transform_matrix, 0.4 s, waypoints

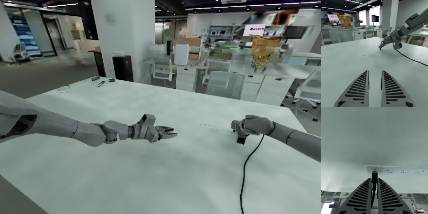R 747 -499 34, 72 -32 -62, 40 92 -1, 16. L 603 -49 119, 38 -86 -34, -92 -40 0, 35. Base. Camera 42 25 606, 87 0 -50, 0 -100 1
right matrix: -0.573 0.397 0.717 0.747 0.240 0.918 -0.316 -0.499 -0.783 -0.009 -0.621 0.034; gripper: 0.016
left matrix: 0.132 -0.916 0.379 0.603 -0.312 -0.401 -0.861 -0.049 0.941 -0.004 -0.339 0.119; gripper: 0.035
base: 0.000 0.000 0.000

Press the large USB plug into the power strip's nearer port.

right matrix: -0.572 0.397 0.718 0.749 0.244 0.918 -0.313 -0.499 -0.783 -0.004 -0.622 0.045; gripper: 0.000
left matrix: 0.133 -0.916 0.378 0.603 -0.312 -0.401 -0.861 -0.049 0.941 -0.004 -0.339 0.119; gripper: 0.036
